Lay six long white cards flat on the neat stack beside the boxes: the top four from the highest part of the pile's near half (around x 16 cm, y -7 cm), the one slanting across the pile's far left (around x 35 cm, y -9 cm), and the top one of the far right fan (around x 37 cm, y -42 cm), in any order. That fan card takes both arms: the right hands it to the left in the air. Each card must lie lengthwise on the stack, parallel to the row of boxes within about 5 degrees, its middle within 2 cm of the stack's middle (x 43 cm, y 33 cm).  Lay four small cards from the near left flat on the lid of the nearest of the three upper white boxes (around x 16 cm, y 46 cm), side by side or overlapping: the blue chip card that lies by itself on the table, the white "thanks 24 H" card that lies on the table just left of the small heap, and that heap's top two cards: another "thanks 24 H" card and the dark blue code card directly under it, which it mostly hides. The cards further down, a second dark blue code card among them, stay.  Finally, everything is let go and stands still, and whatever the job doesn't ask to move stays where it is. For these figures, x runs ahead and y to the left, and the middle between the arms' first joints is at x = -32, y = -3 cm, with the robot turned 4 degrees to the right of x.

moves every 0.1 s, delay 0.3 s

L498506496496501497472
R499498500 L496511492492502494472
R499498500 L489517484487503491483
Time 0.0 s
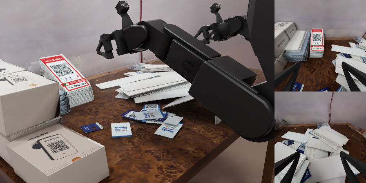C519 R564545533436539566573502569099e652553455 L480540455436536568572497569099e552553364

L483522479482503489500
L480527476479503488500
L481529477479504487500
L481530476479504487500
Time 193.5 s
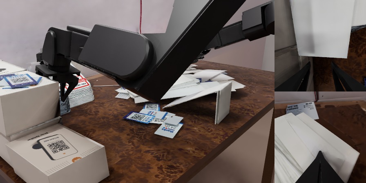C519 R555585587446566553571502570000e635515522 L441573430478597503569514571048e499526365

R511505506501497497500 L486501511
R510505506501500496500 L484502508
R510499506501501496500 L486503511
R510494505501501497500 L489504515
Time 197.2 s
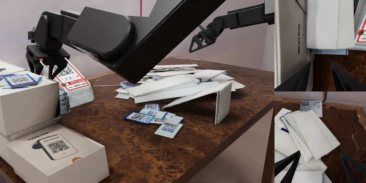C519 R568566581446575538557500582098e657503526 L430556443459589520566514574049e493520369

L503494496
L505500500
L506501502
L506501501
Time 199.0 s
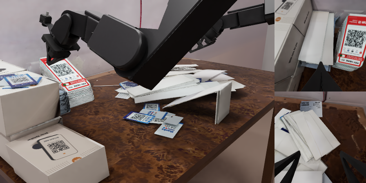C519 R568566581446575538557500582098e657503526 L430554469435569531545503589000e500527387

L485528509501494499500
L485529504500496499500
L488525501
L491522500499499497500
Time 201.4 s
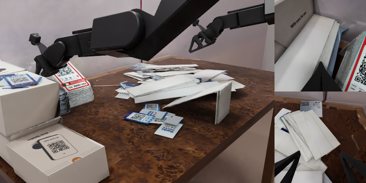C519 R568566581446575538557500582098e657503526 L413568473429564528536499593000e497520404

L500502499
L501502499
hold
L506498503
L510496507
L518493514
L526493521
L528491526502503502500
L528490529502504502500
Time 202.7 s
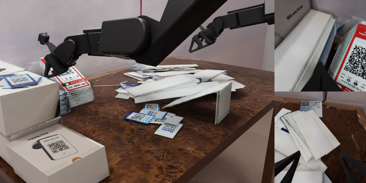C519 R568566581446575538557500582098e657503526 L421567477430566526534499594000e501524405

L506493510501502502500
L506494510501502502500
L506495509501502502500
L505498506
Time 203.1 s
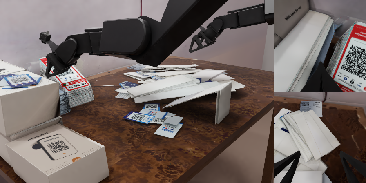C519 R568566581446575538557500582098e657503526 L421567477430566526534499594000e502524405

L502499502
hold
hold
hold
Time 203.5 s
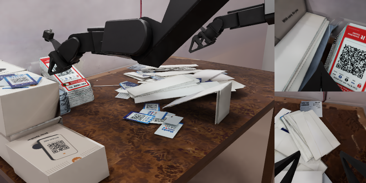C519 R568566581446575538557500582098e657503526 L423566479429565528536498593000e502525406

hold
L495504502
L490508504
L488516502
L486514502500499497500
L487511497500498497500
L489510491499498497500
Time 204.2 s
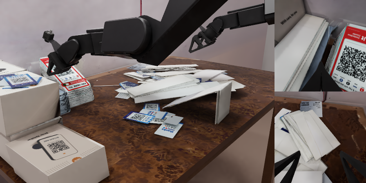C519 R568566581446575538557500582098e657503526 L421567481428563529537500593000e501523407

L490507490499498497500
L487504488500498497500
L485500488
L483500485
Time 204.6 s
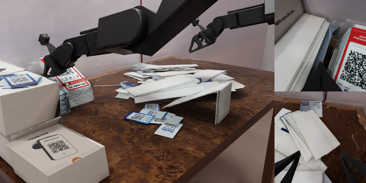C519 R568566581446575538557500582098e657503526 L418570481429564529538500593000e499518410

L484502484
L486502486
L489502488
L492502489500497499500
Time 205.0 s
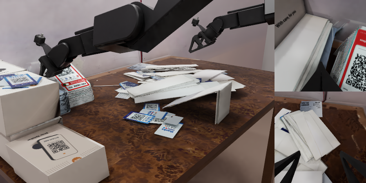C519 R568566581446575538557500582098e657503526 L414569479429564530538499592000e497516410

L494503490
L495503491
L495503491
L495503491
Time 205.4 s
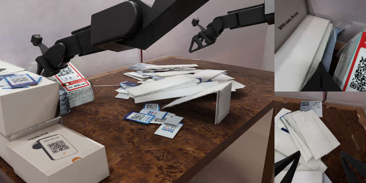C519 R568566581446575538557500582098e657503526 L413569479429564530538499592000e496515410

L495503492
L497502494
L499501498
hold
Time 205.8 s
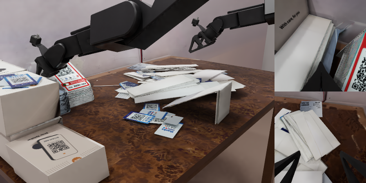C519 R568566581446575538557500582098e657503526 L412570477429564529537499593000e496515410

hold
L506498502
L512497503
L517486506500503500500
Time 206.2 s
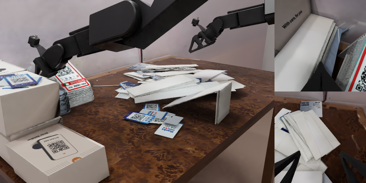C519 R568566581446575538557500582098e657503526 L411570476429565528536499593000e496516409

L520480506500505499500
L518462501499508501540
L520452496498510500540
L523452481496513501540
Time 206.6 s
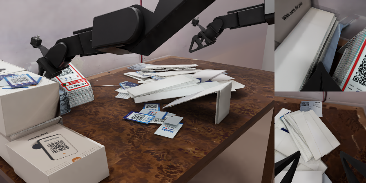C519 R568566581446575538557500582098e657503526 L417570475434570526535498594000e497520405

L527457469494515501540
L529462459492516501540
L530464458491516500540
L529466466493515500528
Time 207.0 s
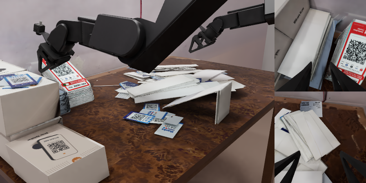C519 R568566581446575538557500582098e657503526 L426557465443577528548503588055e497524389

L527470472494514501514
L523479482496511501500
L517485488498508501500
L512492498500505500500
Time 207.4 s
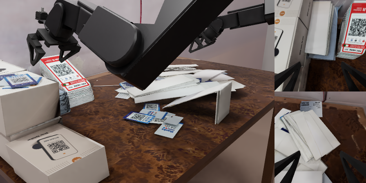C519 R568566581446575538557500582098e657503526 L435546446452584526563513576098e495523368

L508495502
L506497504
L507497504
L506498504
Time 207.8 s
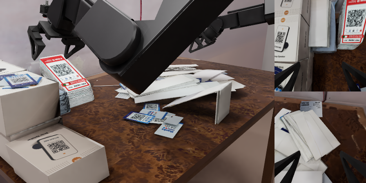C519 R568566581446575538557500582098e657503526 L437544443453584526566514574098e494521362

L506498504
L505499503
L503499503
L502500502
hold
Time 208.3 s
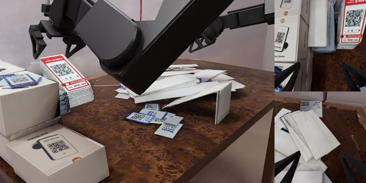C519 R568566581446575538557500582098e657503526 L439543444453584527567514573098e495521362

hold
hold
hold
hold
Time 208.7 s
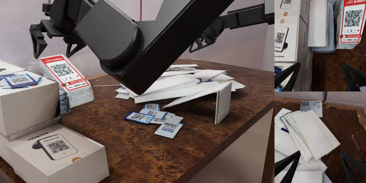C519 R568566581446575538557500582098e657503526 L439543444453584528567514573098e495521362

hold
hold
hold
hold
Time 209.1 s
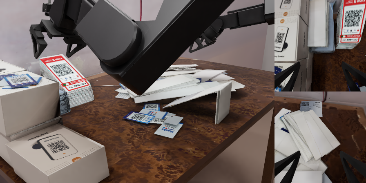C519 R568566581446575538557500582098e657503526 L439543444453584528567514573098e495521362

hold
hold
hold
hold
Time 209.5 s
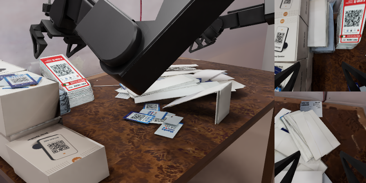C519 R568566581446575538557500582098e657503526 L439543444453584528567514573098e495521362

done
